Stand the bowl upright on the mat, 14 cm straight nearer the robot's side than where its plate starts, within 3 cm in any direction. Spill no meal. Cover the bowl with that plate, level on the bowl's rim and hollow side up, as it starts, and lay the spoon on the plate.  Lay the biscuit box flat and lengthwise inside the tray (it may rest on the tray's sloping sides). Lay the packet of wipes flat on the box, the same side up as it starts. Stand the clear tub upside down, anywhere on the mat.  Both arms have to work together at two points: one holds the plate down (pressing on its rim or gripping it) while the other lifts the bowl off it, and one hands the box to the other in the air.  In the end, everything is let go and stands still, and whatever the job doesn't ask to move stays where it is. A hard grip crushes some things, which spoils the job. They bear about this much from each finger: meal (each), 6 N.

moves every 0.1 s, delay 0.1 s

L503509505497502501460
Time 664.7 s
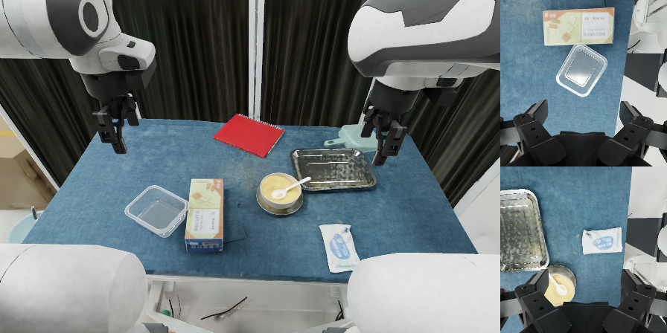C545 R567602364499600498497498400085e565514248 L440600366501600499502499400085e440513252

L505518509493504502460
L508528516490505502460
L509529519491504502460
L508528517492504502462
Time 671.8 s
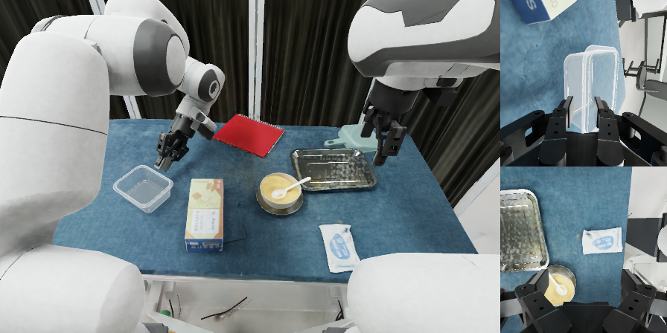C545 R567602364499600498497498400085e565514248 L437657403455557431468418453026e450549355

L496505493
L497504494
L497502494
L497503495
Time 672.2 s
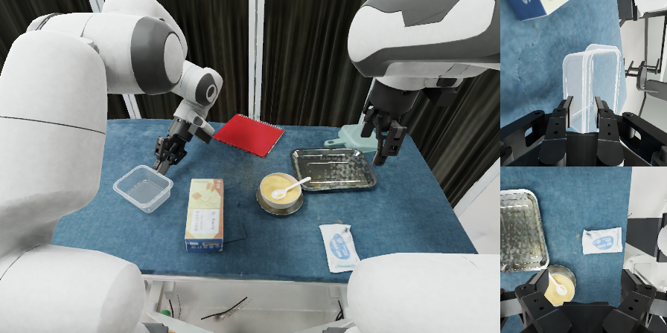C545 R567602364499600498497498400085e565514248 L435659401455557431468418453026e450548354

L497503495
L498503495
L499501496501501500474
L500500498501501500474
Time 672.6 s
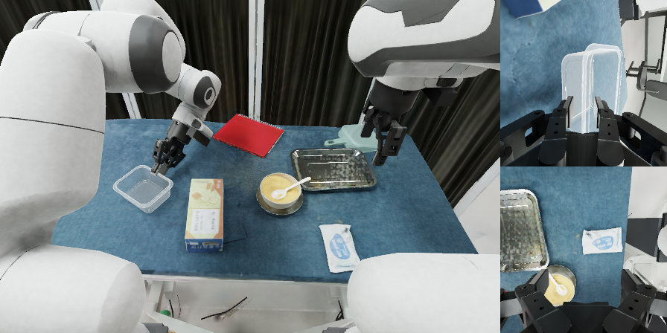C545 R567602364499600498497498400085e565514248 L434661400454557432468418453022e449548354

L500499499500500500478
L500500499500499500487
L500500499500499500490
L501500500500500500490
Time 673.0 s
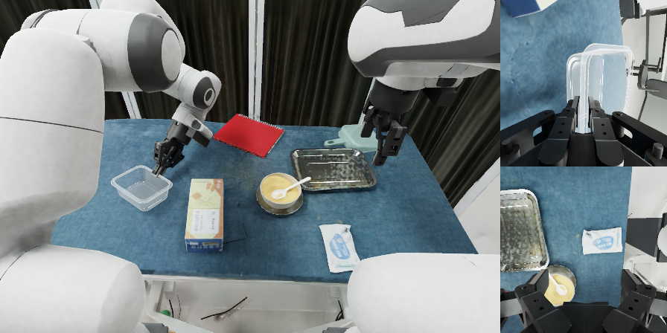C545 R567602364499600498497498400085e565514248 L434661399454557432468418453010e449547354

L501500500500500500490
hold
L498488497496499503490
L497477495491500506490
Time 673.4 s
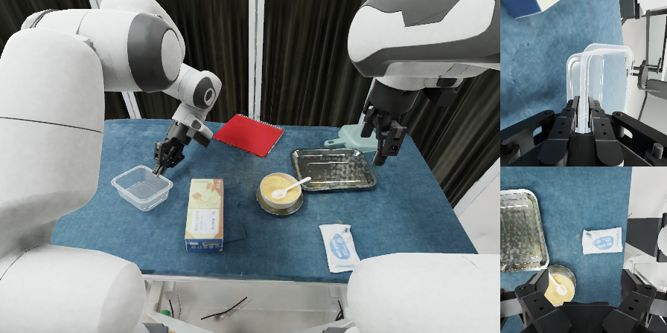C545 R567602364499600498497498400085e565514248 L434660399454556431469417454010e450547354

L491470488489500507490
L486473481489501507490
L479480472489500507490
L478486472489500507490
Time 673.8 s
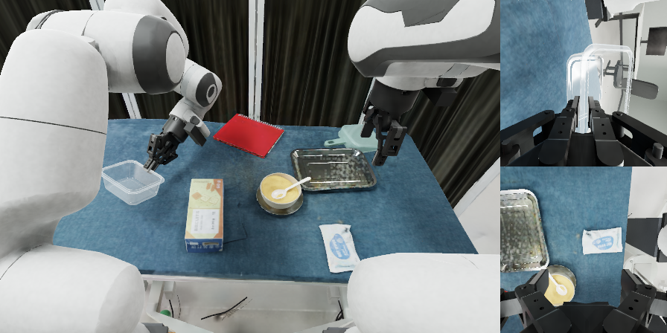C545 R567602364499600498497498400085e565514248 L429648391449538423479408468010e451547354

L480491472489500507490
L480491472489500507490
L481492475490500506490
L484493479492501505490
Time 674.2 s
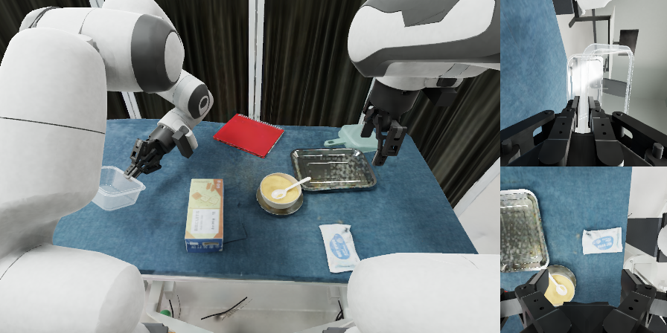C545 R567602364499600498497498400085e565514248 L420645380447521418489402483010e450547353

L487494484494501504490
L493496491497501502490
L494496493497500502490
L494496492497500502490
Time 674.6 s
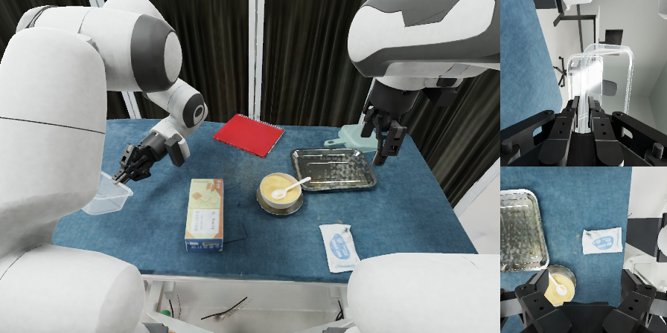C545 R567602364499600498497498400085e565514248 L417643376446514417492401488010e449546353

L492497490496500502490
L494499493497501502490
L495498495498501502490
L495498494498501502490
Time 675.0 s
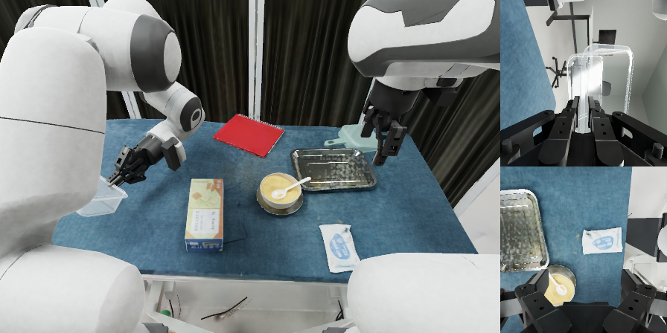C545 R567602364499600498497498400085e565514248 L415642372446509416495400493010e449546353

L495498494498500501490
L495497494497500501490
L497497497
L498499499506500512490
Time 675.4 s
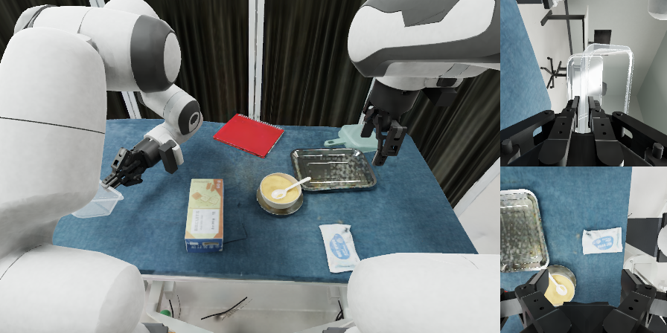C545 R567602364499600498497498400085e565514248 L413641370446505416497400496010e450546353

L499500500514499523490
L500501500521498534490
L501501499525498540490
L501502499526498542490
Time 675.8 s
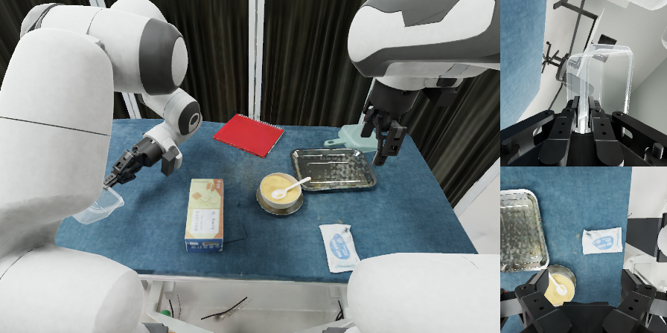C545 R567602364499600498497498400085e565514248 L412641370445505416542415468010e453547353

L501501498526497543490
L501501498527497543490
L500501499527497543490
L501501499526497542490
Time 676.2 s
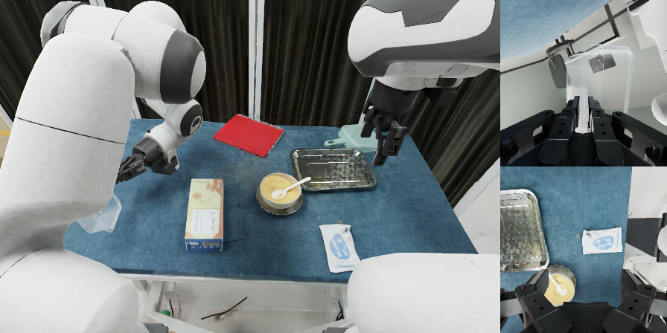C545 R567602364499600498497498400085e565514248 L412641370445505416581476446010e460548352

L501501499526497542490
L500502499527498543490
L501501499527498543490
L501501499526497543490
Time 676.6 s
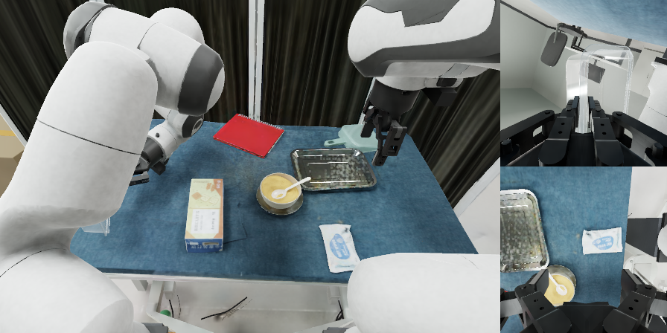C545 R567602364499600498497498400085e565514248 L413641370445505416577541452010e467549350

L500501499526497542490
L499502499526497542490
L500501499527497543490
L501501499522498536490
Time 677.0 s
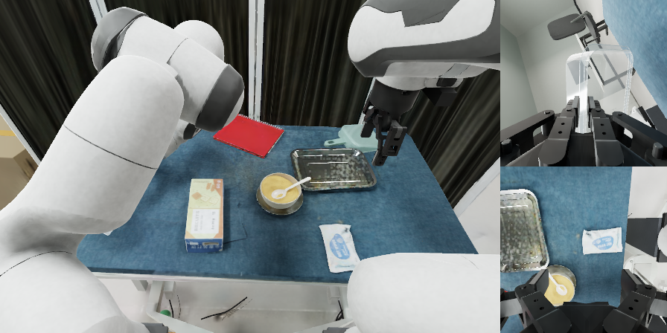C545 R567602364499600498497498400085e565514248 L413641370446505416526596489010e475553348

L501501499517499528490
L500501499509499514490
L499500499503499503490
hold
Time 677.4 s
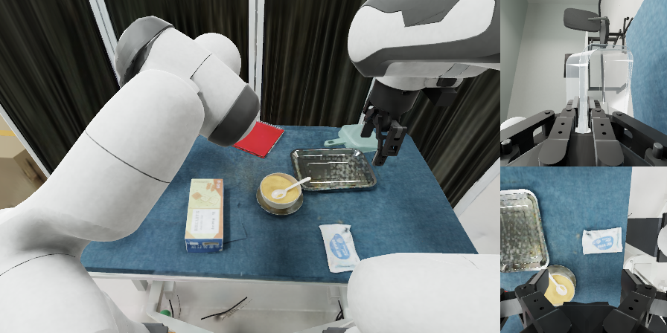C545 R567602364499600498497498400085e565514248 L413641370446505416502600504010e480556347

hold
hold
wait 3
L500508500
L500517500
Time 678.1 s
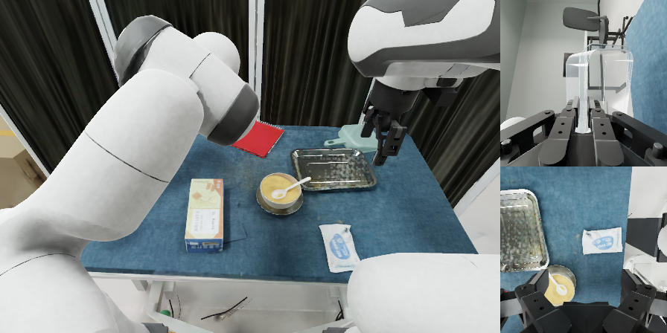C545 R567602364499600498497498400085e565514248 L413642370446505416503600505010e480556347

L500522500
L500520501
L500515502
L500513502
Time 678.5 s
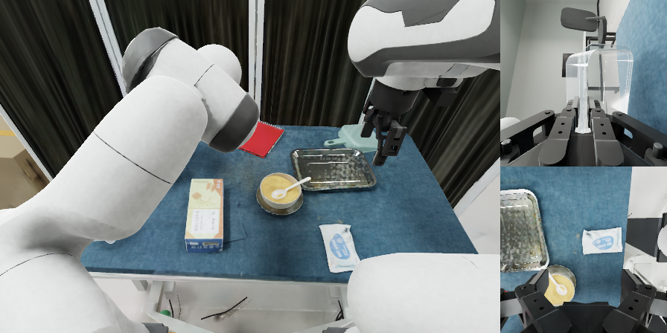C545 R567602364499600498497498400085e565514248 L413649370446505416503600504010e480560349

L500510502504500498518
L501506503508500495518
L501504502511500493535
L499499497510500494527
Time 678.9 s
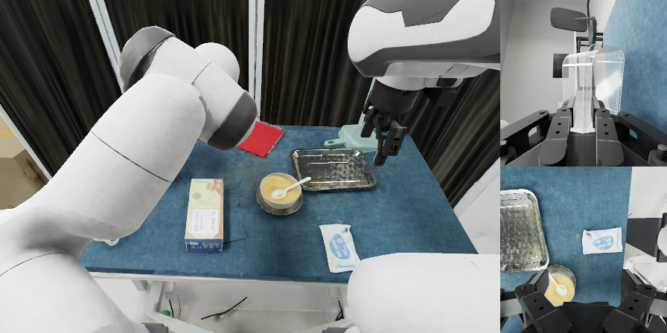C545 R567602364499600498497498400085e565514248 L413653371446514417508599512023e479559349

L498504496510500494536
L499505495510500494528
L497505494510500495537
L495506493510500495529
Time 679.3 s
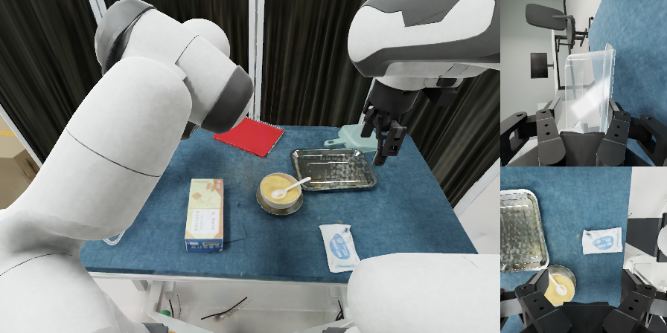C545 R567602364499600498497498400085e565514248 L412654370449533420518595527061e477547344

L497510494510500494524
L498513497510500494515
L500515500510501494507
L501516500509500494500
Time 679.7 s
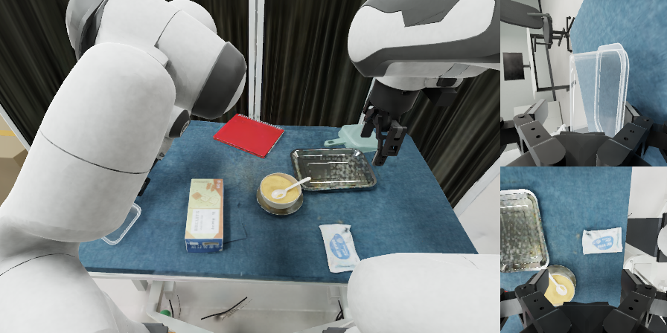C545 R567602364499600498497498400085e565514248 L412658368452546425525589539085e474541341

L504509504505500497500
L505501509
L507498514
L508498513
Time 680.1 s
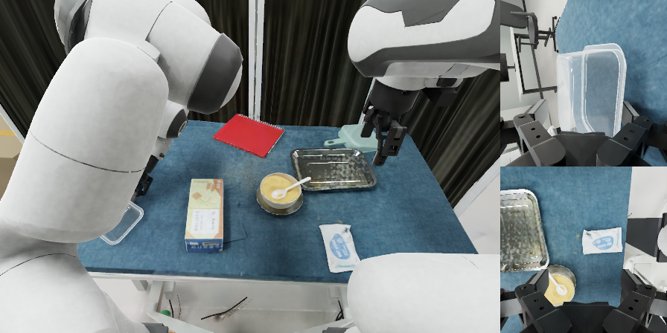C545 R567602364499600498497498400085e565514248 L414661371454553429529585544085e473539340

L506498510
L506497510
L506488510
L506481510
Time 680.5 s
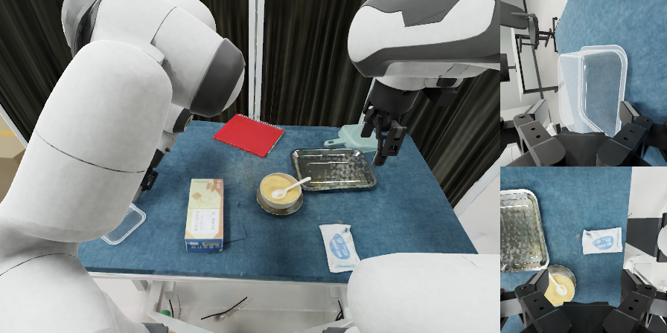C545 R567602364499600498497498400085e565514248 L416659375454553429529585544085e474540340

L505476508
L503476507
L501487503
L499496501
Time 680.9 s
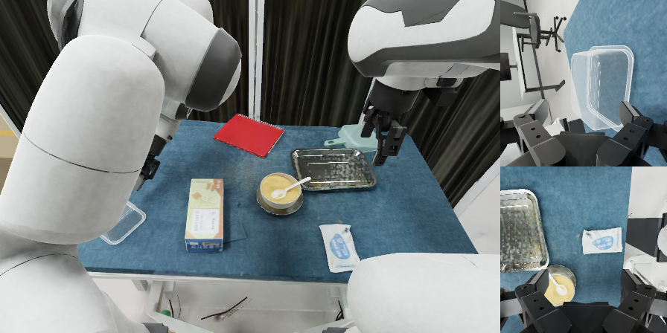C545 R567602364499600498497498400085e565514248 L418651378454553429529585545085e473537338

hold
hold
hold
hold
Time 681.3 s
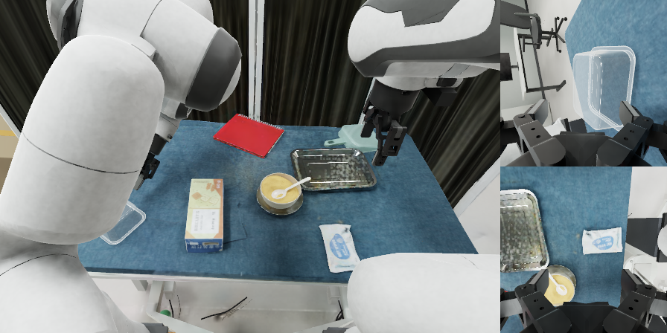C545 R567602364499600498497498400085e565514248 L418651378454553429529585544085e473536338

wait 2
L510499499503503496460
L519498497505507493460
L531497493507509491460
L533497490506509491460
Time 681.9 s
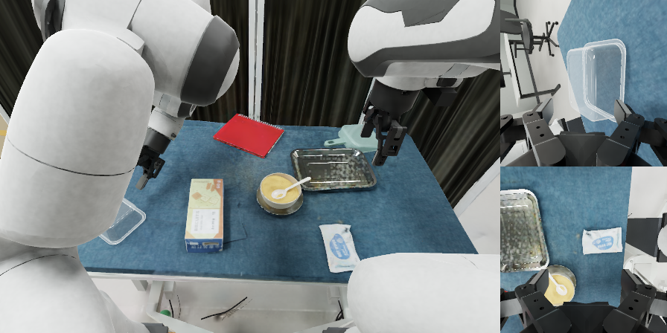C545 R567602364499600498497498400085e565514248 L425650377453560435540580545063e471531332

L532500492506508491460
L530499493506508491460
L528499493506509490460
L527499493506509490463
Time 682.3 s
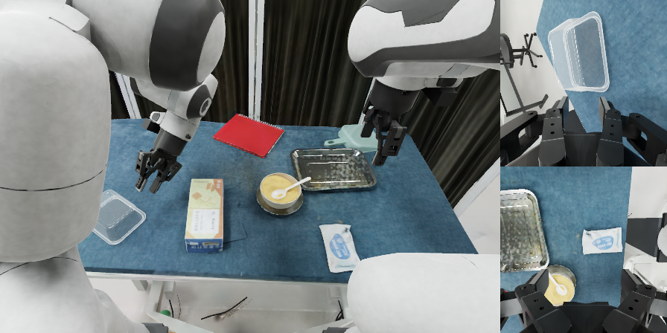C545 R567602364499600498497498400085e565514248 L437650375454570445554571546032e468522323

L523500493506509491472
L521501495507509491481
L520502495507509490490
L520501494506508490500
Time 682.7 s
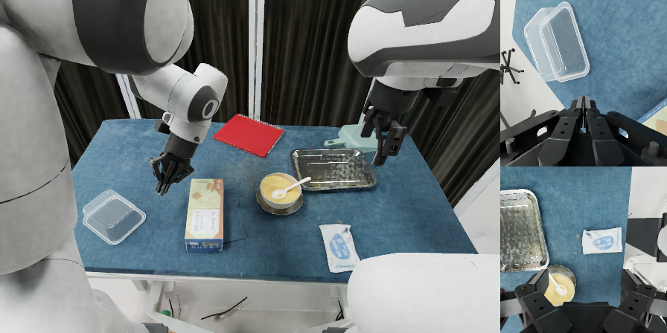C545 R567602364499600498497498400085e565514248 L446650373458580457569559543001e461515315

L517501495506508491500
L517502496506509491500
L515503496506509490499
L513503495506509490499
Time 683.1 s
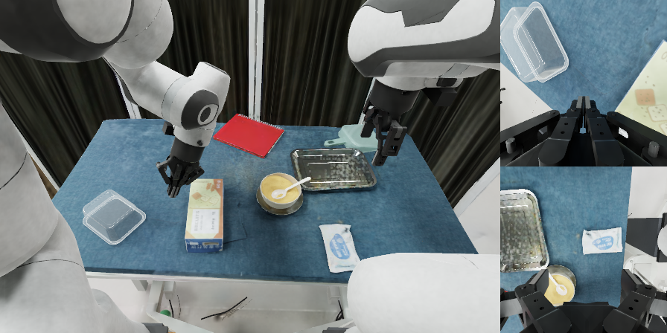C545 R567602364499600498497498400085e565514248 L455650372467589470583543536001e452511307

L512503496507509490499
L512503496507509490499
L511503497506509490499
L509503498506509490499
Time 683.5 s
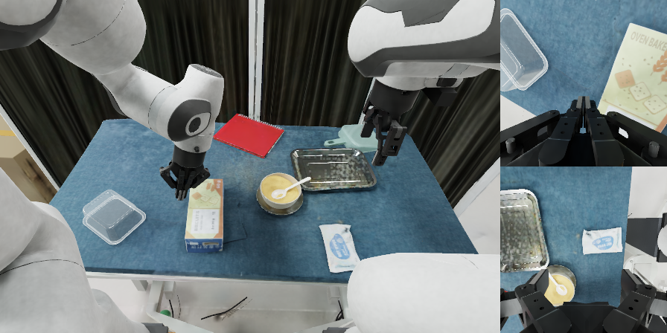C545 R567602364499600498497498400085e565514248 L459651371475595481591529528001e445508302

L508504498506508490499
L507505497506508490499
L504503497504505494499
L504503498504505494499
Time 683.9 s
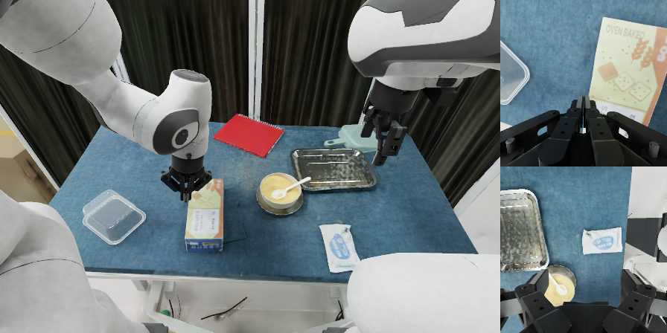C545 R567602364499600498497498400085e565514248 L462653370487599491597515519001e440508299

L505504499505508492499
L504506499506508490499
L502506497505507490499
L502502499503504495499
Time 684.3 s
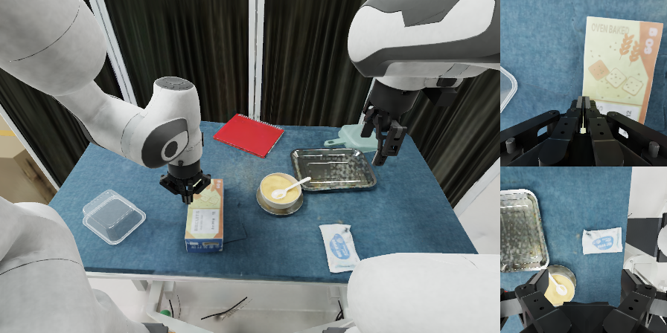C545 R567602364499600498497498400085e565514248 L463654370498600499600502507001e437507298

L502501498
L502500499
hold
hold
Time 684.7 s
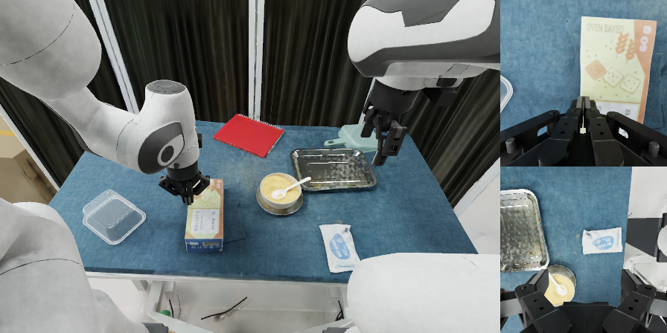C545 R567602364499600498497498400085e565514248 L464655370500600500600500507001e438508298

hold
L501506500
L501513500
L501516501
L501514501
L501509501
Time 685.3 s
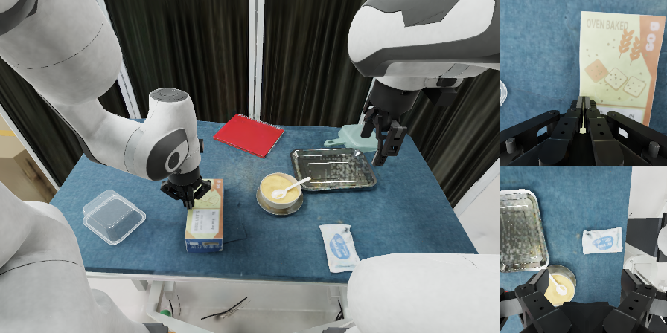C545 R567602364499600498497498400085e565514248 L464660370499600500600501507001e443508302

L500507501
L500507501
L500507501
L497505501501500499499
